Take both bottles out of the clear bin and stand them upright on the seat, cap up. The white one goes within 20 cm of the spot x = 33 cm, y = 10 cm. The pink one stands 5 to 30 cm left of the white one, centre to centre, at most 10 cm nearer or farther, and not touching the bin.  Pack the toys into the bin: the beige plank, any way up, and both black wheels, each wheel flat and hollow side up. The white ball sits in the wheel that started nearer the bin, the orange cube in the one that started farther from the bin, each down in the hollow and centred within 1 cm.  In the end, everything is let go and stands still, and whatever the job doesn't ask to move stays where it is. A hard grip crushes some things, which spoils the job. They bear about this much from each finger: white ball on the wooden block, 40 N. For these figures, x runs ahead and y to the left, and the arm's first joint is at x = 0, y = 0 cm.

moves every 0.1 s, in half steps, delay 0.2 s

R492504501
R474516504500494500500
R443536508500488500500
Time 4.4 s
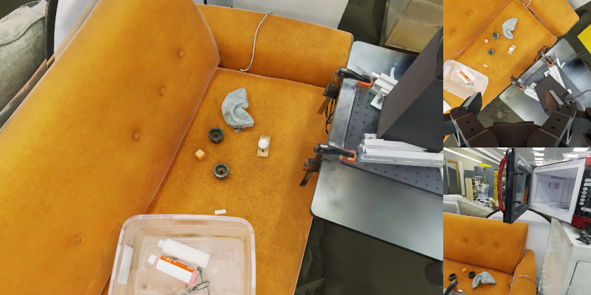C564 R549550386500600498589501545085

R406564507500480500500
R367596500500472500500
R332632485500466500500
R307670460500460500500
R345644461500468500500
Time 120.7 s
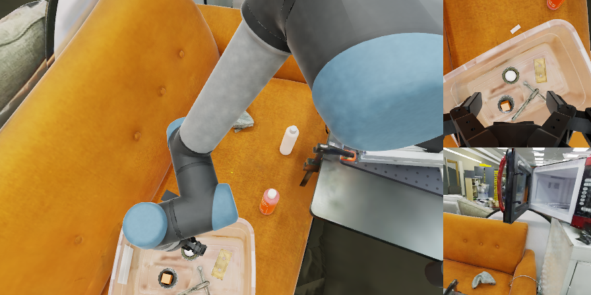C564 R477711291512599511588495452085

hold
hold
hold
hold
hold
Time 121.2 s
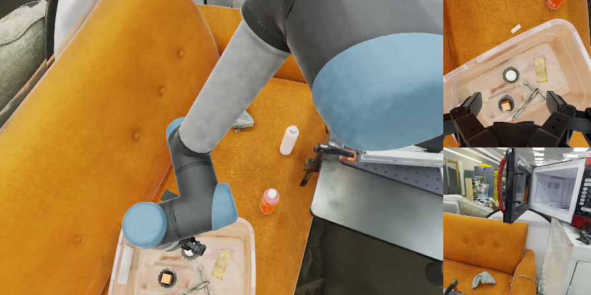C564 R477711291511599511588495452085

hold
hold
hold
hold
hold
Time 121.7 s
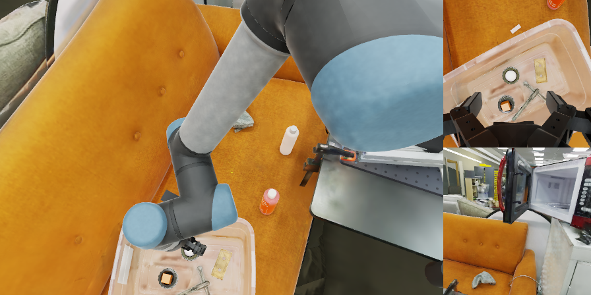C564 R477712291512599511588495452085

done
